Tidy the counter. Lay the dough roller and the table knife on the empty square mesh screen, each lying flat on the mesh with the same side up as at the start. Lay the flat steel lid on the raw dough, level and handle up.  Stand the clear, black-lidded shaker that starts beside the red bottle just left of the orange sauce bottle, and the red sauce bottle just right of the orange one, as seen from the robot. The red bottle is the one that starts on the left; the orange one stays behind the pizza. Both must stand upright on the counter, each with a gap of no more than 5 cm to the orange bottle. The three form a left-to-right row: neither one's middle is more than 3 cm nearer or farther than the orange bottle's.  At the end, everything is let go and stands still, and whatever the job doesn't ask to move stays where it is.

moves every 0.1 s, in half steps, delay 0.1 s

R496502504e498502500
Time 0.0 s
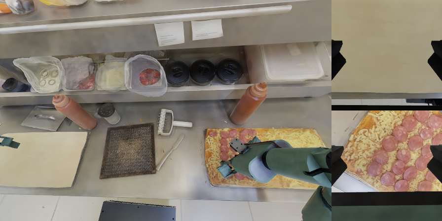C558 R543620275501597526581484556077e571604225 L315632290499600501600501495077e297608248

R483504521504502502500e492502503 L498498502
R467510540508506505500e484506505 L496496502
R450518555511508507500e478510505
R433522571514508507500e471512510
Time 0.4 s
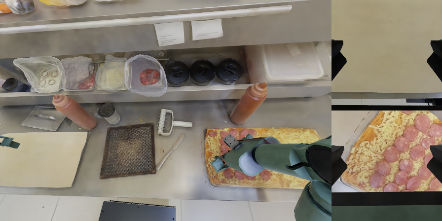C558 R538623281500595530584484552077e568605226 L315632290499600501600501495076e297608248

R419526584517508509500e465514510
R406528590519510511500e459514513
R390528593523510511500e455516511
R380526592525508512500e453516511
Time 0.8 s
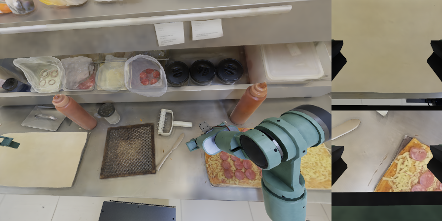C558 R519629300496590543590484542077e561608227 L315632290499600501600501495076e297608248

R370524589527506514500e451516511
R357518584529504516500e449514511
R346514572529500516500e447512512
R342508559529496516500e449510511
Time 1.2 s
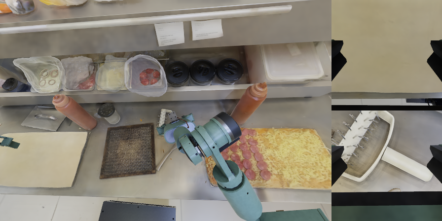C558 R490634318489579561594488533077e550612229 L315632290499600501600501495076e297608248

R336502543529490518500e451508509
R335496527527486518500e454506509
R340494513525484516500e456504509
R350490498525484516500e460504507
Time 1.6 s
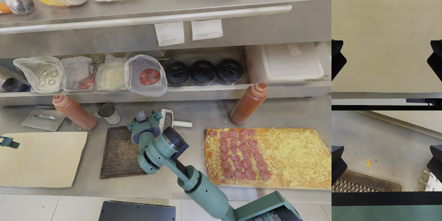C558 R455635326474562574593494537077e540614230 L315632290499600501600501495076e297608248

R361490485521482517500e466502504
R380490478517482513500e470500506
R404492476513484509500e476500506
R428494479511486507500e482500503
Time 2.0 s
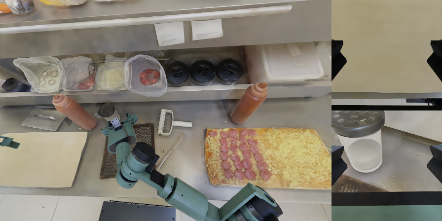C558 R427633323458547578588500548077e533615231 L315632290499600501600501495076e297608248

R461496489506492504500e492500503
R488498497e496498502
hold
hold
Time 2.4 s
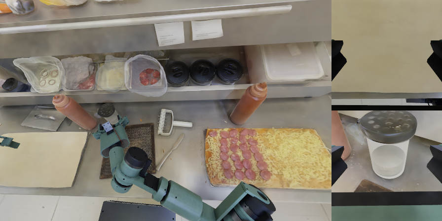C558 R419633320453543577585501552077e531615231 L315632290499600501600501495076e297608248

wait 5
R496510504
R493518511
R493520513
R493520513
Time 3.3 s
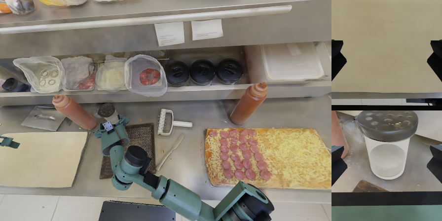C558 R419635322453543577585500552077e530615232 L315632290499600501600501495076e297608248

R493518513
R493518513
R493520513
R491518515
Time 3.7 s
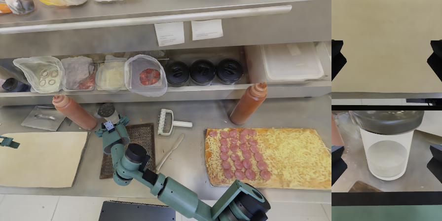C558 R417639325453543577585500552077e529615232 L315632290499600501600501495076e297608248

R489514517
R489512517
R487508519
R487504521
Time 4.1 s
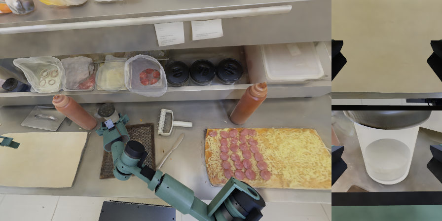C558 R415642329453543577585500552077e526614233 L315632290499600501600501495076e297608248

R487504521
R487504521
R487504521
R487504519
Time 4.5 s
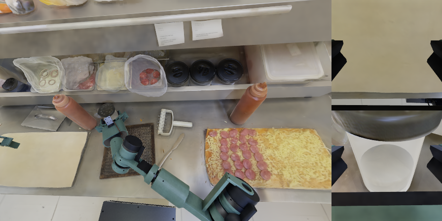C558 R412643333453542577585500552077e523612235 L315632290499600501600501495076e297608248

R491502511
R493500511
R491502515
R491502513
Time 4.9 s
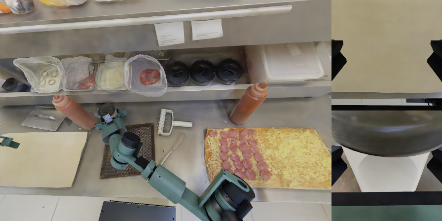C558 R410644336453542577585500552077e521611237 L315632290499600501600501495076e297608248

R496500506500500500460
R498498500500500500460
R500500500500500500460
R500500500500500500460
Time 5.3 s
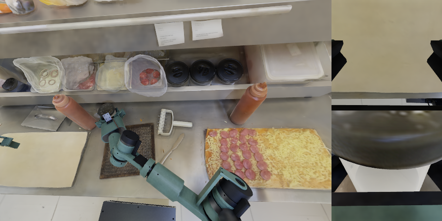C558 R410644337453542577585499552067e519610238 L315632290499600501600501495076e297608248

R500500500500500500460
R500500500500500500460
R502490496
R506480494
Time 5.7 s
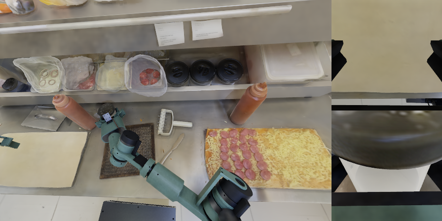C558 R409644337453543577585500552067e520610238 L315632290499600501600501495076e297608248

R506474494
R506474494
R504474494
R503474492
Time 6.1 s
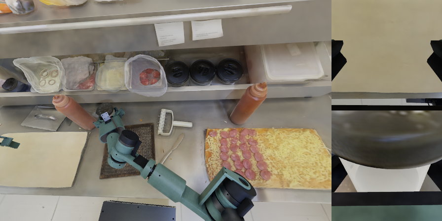C558 R410639335453543577585500552067e521610238 L315632290499600501600501495076e297608248

R502486496
R502496500
hold
hold
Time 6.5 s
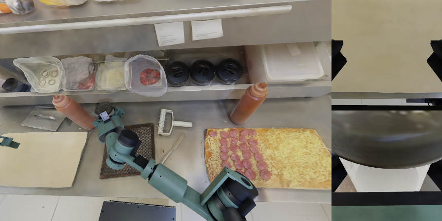C558 R411637334453543577585500552067e523610239 L315632290499600501600501495076e297608248

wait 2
R512498501500502500490e506502498
R544492501498506502490e528506492
R588486500498512502490e557512484
R628482498500516500490e581514475
R656476490500520500490e598512465
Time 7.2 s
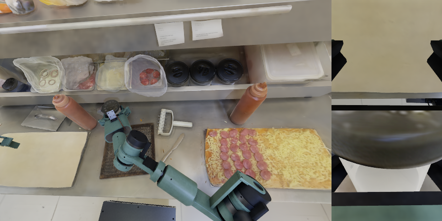C558 R424633334457542580588501547067e531611236 L315632290499600501600501495076e297608248

R673470481500522498490e610508459
R676464468504520496490e613502452
R672460459506520496490e613496446
R655462452504518494490e601490449
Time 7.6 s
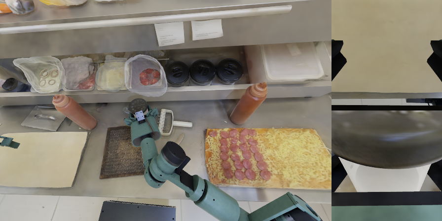C558 R460626329470542586594499533067e553612228 L315632290499600501600501495076e297608248

R627464452504514494490e585486454
R594470460504510494490e564486464
R554482474504506496490e539490477
R521494491e515496491
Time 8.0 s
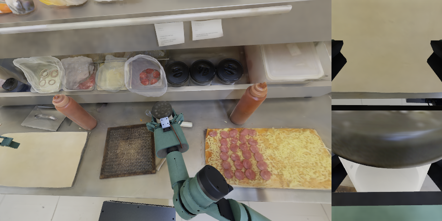C558 R484619320480540589597494524067e569610219 L315632290499600501600501495076e297608248

R504500500
hold
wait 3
R533508516498510502490e502502494
R621530548496538506490e502510476
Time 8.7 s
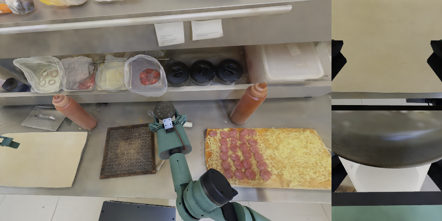C558 R487618320482540590597494522067e570610217 L315632290499600501600501495076e297608248

R717556566495568508490e499520456
R768572546496580506490e498522446
R753572511498572502490e501518448
R670550491498548500490e500512464
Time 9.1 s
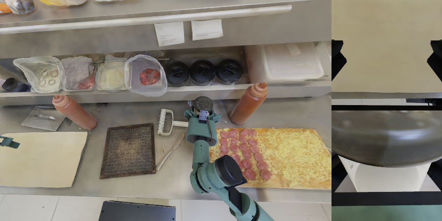C558 R533630331524542588596500473067e570613210 L315632290499600501600501495076e297608248

R566520492498518500490e499504486
R510504497
hold
hold
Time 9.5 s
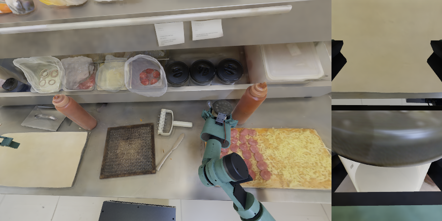C558 R548635329537543583591500459067e570615206 L315632290499600501600501495076e297608248

hold
R503508508
R505516514
R507518514
R507518514
R505520514
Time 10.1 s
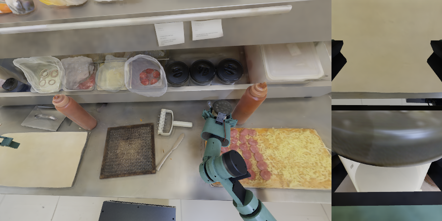C558 R549638332537543583591500460067e570615206 L315632290499600501600501495076e297608248

R505520512
R503520508
R500520504
R500518500
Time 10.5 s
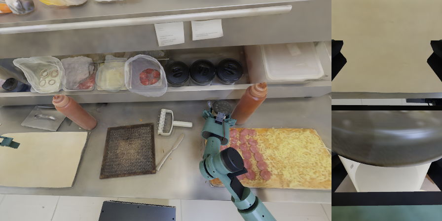C558 R550642334537543583591500459067e570615206 L315632290499600501600501495076e297608248

R500516500
R500508500500500500514
R500502500500500500509
R500502500500500500508
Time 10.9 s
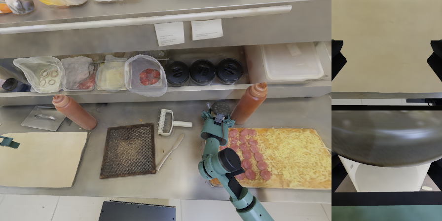C558 R550644334537543583592500460068e569615206 L315632290499600501600501495076e297608248

R500502500500500500506
hold
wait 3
R495496490
R493492480
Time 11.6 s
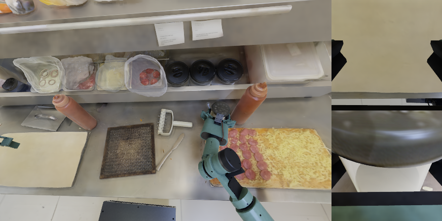C558 R549644334536542583592500460074e569615205 L315632290499600501600501495076e297608248

R491492479
R493492478
R495496488
R495494488
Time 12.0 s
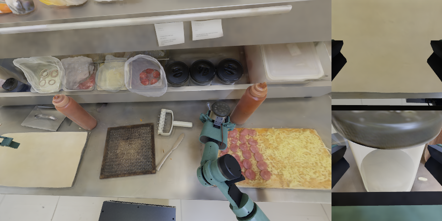C558 R548643330536542583592501460074e569616203 L315632290499600501600501495076e297608248

R493488482
R493486480
R491486483
R491486483
